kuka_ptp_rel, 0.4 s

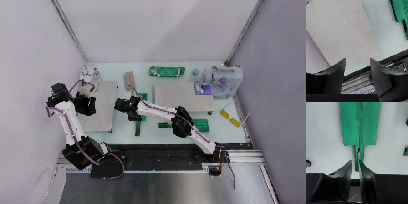R joints 66 139 132 -73 20 68, 219 145 81, 38 2 -92, -4 -100 -3, 16. L joints 32 70 73 -74 28 52, 221 386 214, 51 -24 -83, -41 -91 1, 54. Camera -183 19 958, 51 2 -86, 0 -100 -2

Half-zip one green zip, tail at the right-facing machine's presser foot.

R: PTP_REL {A1 0.23, A2 -0.79, A3 -3.17, A4 2.46, A5 -0.01, A6 0.15}
R: GRIP(16.3)
L: GRIP(53.9)
